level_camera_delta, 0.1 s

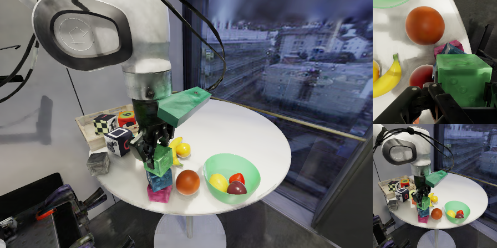R -73 263 297, -1 100 0, -50 0 -86, 48. Camera 399, 0 48 88, 100 1 0

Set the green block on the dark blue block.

R499497500500499499460
